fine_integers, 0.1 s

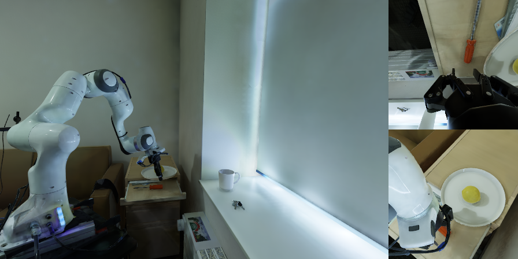R 600 47 87, 20 -19 -96, 69 72 0, 60. Camera -214 -848 562, 79 60 -13, 61 -79 0
60025,4675,8722,10689,26745,-1442,5959

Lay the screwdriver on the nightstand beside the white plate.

59701,4911,8745,10692,26733,-1307,5991
